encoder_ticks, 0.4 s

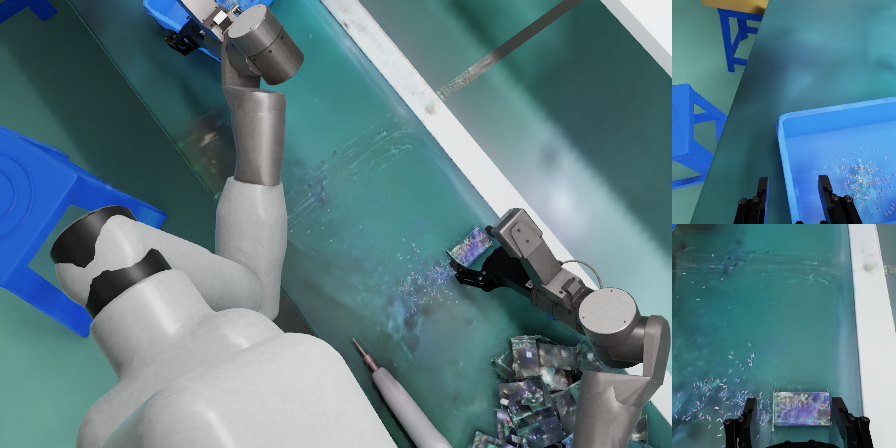R joints 40 27 -56 -83 8 24 63, 386 47 50, -11 70 -71, 99 11 -4, 70. L joints -14 -11 -41 -112 -28 40 80, 238 587 107, -12 74 -66, 98 21 6, 46. Camera 105 21 1081, 13 17 -98, 80 -60 0
2505,2354,1409,1105,2139,2319,2761,70,1894,1925,1584,773,1725,2501,2953,46

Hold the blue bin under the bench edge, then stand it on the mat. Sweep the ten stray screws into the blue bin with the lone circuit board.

2508,2348,1403,1119,2141,2312,2756,70,1881,1927,1572,790,1732,2491,2954,46
